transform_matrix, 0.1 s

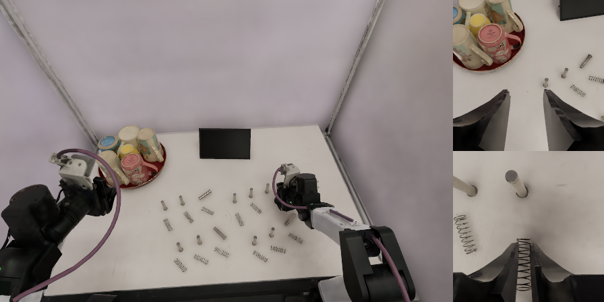R 348 -243 49, 72 31 -62, 29 -95 -14, 14. L 253 263 337, 93 -20 -30, -23 -97 -5, 37. Camera -105 -46 859, 66 -1 -75, -5 -100 -3
right matrix: 0.634 0.291 0.716 0.348 0.080 -0.946 0.314 -0.243 0.769 -0.142 -0.623 0.049; gripper: 0.014
left matrix: 0.284 -0.226 0.932 0.253 -0.118 -0.973 -0.200 0.263 0.951 -0.053 -0.303 0.337; gripper: 0.037

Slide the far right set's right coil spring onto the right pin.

right matrix: 0.733 0.134 0.667 0.348 -0.060 -0.964 0.259 -0.250 0.678 -0.230 -0.698 0.068; gripper: 0.000
left matrix: 0.300 -0.252 0.920 0.271 -0.125 -0.967 -0.224 0.236 0.946 -0.048 -0.321 0.322
